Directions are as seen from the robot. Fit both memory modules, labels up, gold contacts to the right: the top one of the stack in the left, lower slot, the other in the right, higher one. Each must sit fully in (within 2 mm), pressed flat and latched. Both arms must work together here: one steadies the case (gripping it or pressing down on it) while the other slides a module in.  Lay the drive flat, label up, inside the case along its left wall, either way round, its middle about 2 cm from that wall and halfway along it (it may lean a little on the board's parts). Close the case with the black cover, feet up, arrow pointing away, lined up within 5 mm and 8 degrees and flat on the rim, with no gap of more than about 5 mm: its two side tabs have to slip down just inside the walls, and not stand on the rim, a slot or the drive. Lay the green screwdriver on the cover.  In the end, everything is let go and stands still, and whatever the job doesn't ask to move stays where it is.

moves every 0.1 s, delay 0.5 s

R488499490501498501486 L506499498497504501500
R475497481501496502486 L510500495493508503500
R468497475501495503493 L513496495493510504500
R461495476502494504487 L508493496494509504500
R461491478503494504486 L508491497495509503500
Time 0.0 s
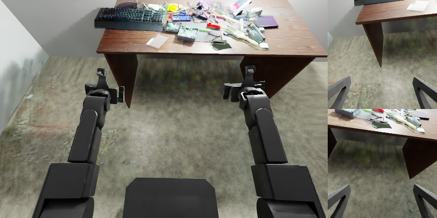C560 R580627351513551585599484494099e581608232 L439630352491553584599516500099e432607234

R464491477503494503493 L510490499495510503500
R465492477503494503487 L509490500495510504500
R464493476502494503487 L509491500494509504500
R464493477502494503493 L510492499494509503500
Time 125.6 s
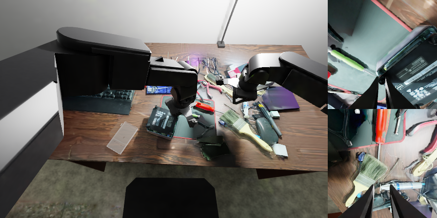C560 R569625330499600500526500597024e620557276 L512639323494600503410496458010e460545312

L502503498
L502503498
L502503498
L502502498
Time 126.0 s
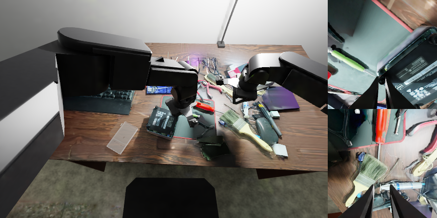C560 R569625330499600500526500597024e620557276 L512640323494600502410496457010e460545312

L500500500
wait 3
L501500499
L502501498501501500491
L503501496
L504501495
L503502495
L503503495
L503503495
L503504495
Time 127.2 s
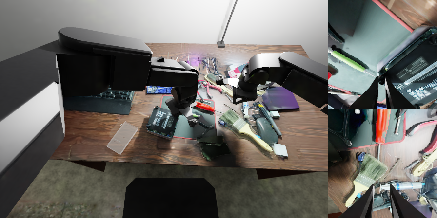C560 R569625330499600500526500597024e620557276 L512640323494600503409496458010e460545312

L502505494
L501505495
L501505495
L500500500
hold
L500499500
hold
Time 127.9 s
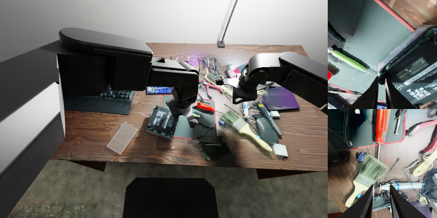C560 R569625330499600500526500597024e620557276 L513640324494600504409496458010e461545312

hold
L500499497502500500491
L501499494503500501491
L501500492
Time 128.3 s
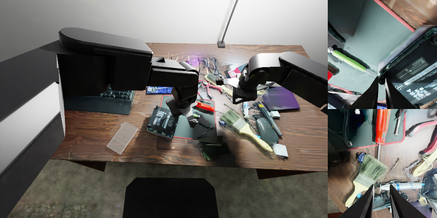C560 R569625330499600500526500597024e620557276 L513640324495600503409496458010e461545312

L501501493
L501500494
L501500494
L502500494
L502501494
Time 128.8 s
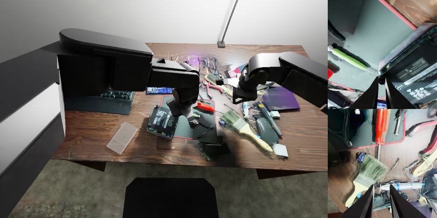C560 R569625330499600500526500597024e620557276 L513640324493599508409497458010e461545312

L502503494
L500504495
L500505496498501498491
L500505495
L500500500500500500491
L500500500500500500491
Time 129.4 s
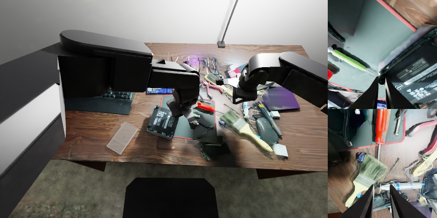C560 R569625330499600500526500597024e620557276 L513640323493599507409497458010e461546312

hold
hold
L499499500500500499491
L498499499501500498491
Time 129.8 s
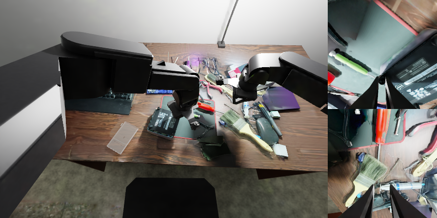C560 R569625330499600500526500597024e620557276 L514641322496600506409499458010e461546311

L497499499501500497491
L496499498500501496491
L494499501500500496491
L493499501499499497491
L493500501
L494500502
L494500502
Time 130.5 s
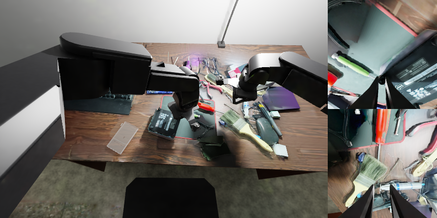C560 R569625330499600500526500597024e620557276 L515641322498600507409501459010e460547311

L495500502
L494500502
L495500502
L496500503
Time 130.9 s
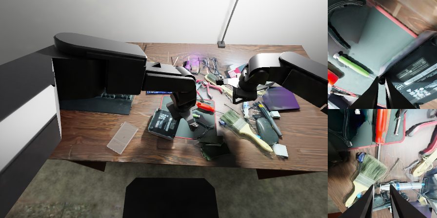C560 R569625330499600500526500597024e620557276 L515641321502600506409504459010e457547311

L497500503
L497500502
L497500502
L498500502
hold
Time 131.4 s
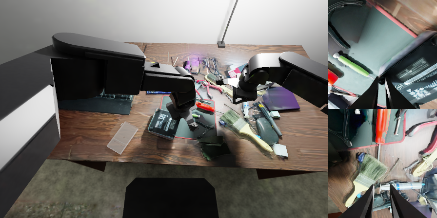C560 R569625330499600500526500597024e620557276 L515641321503600506409505459010e456547311

hold
hold
L500499500
hold
L500499500500500500517
